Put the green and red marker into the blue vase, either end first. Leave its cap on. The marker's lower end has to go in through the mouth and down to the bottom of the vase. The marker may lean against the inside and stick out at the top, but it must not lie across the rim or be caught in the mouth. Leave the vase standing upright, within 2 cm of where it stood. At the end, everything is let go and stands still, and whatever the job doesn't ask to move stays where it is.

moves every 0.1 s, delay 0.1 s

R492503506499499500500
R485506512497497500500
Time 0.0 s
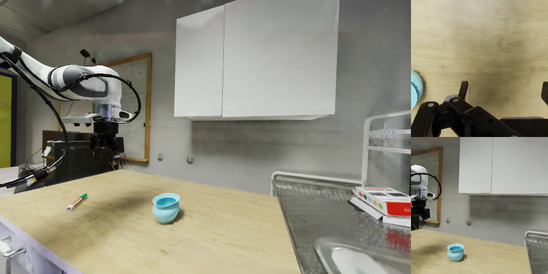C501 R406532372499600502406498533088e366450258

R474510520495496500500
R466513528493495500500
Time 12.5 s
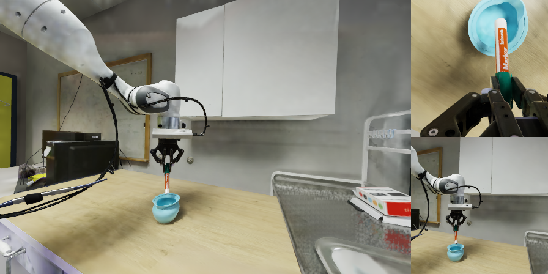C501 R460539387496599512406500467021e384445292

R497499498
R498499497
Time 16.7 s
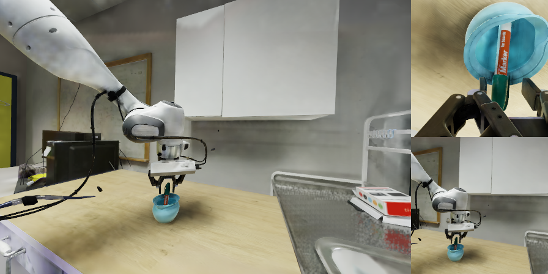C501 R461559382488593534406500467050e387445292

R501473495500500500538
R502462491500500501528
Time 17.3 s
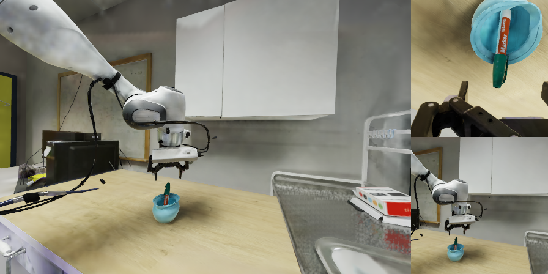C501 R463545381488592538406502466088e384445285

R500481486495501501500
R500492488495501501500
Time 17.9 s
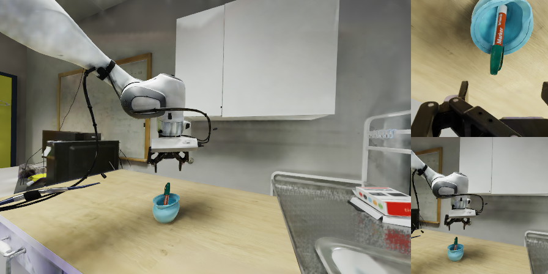C501 R463539380488592538406502467088e382444282

R501499492496501501500
R501498495
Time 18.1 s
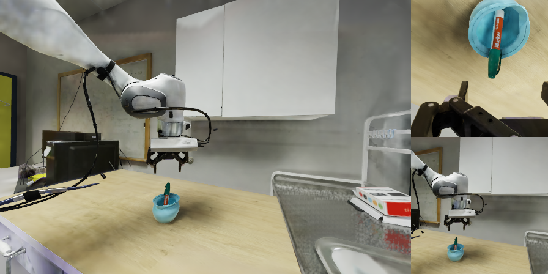C501 R463539378488592536406500467088e382444282

R500498498
hold
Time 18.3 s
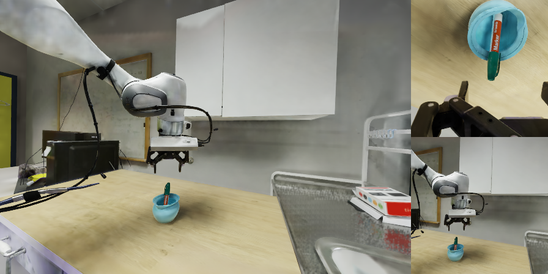C501 R463539377488593535405500467088e381444282

hold
hold
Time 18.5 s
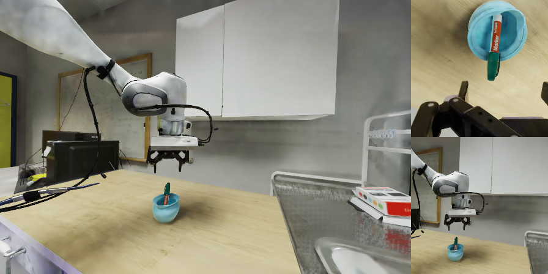C501 R463539377488593535405499468088e381444282

hold
hold
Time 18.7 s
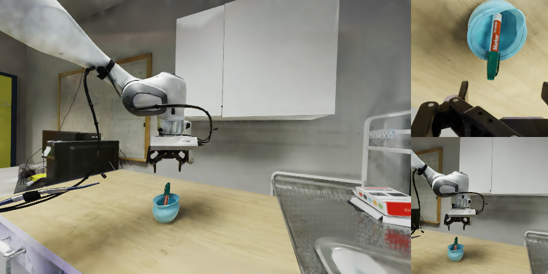C501 R463539378488593534405499467088e381444282

hold
hold
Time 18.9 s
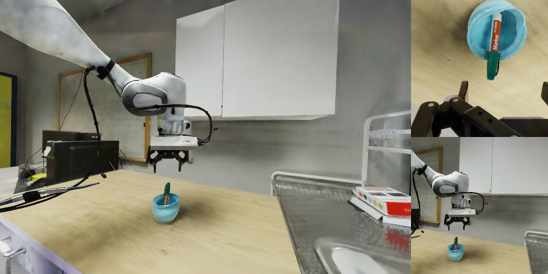C501 R463539378488593534405499467088e381444282

hold
hold
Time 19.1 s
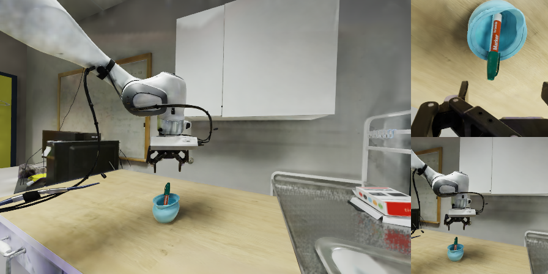C501 R463539378488593534405499468088e381444282

hold
hold
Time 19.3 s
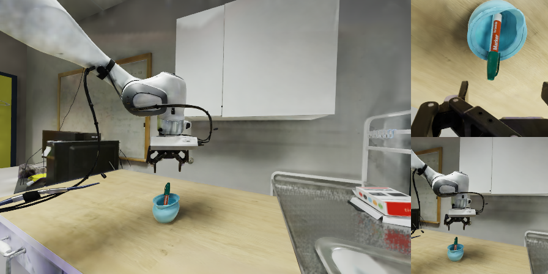C501 R463539378488593534405499468088e381444282

hold
hold
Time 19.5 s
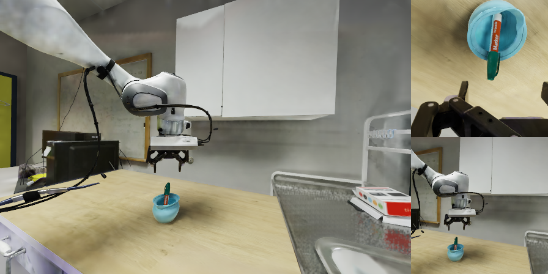C501 R463539378488593534405499468088e381444282

hold
hold
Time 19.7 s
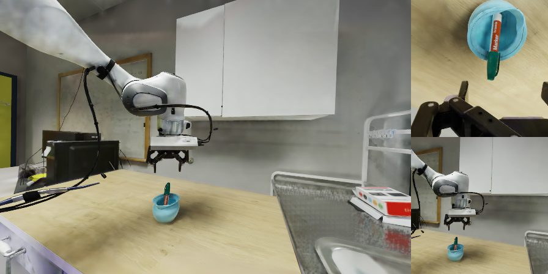C501 R463539378488593534405499468088e381444282

hold
hold
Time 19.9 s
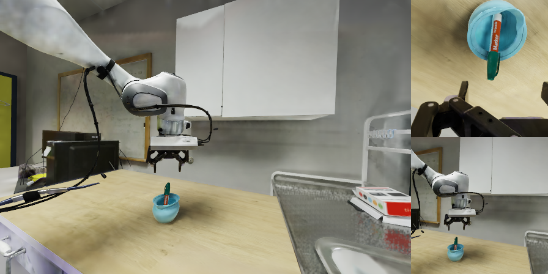C501 R463539378488593534405499468088e381444282

done
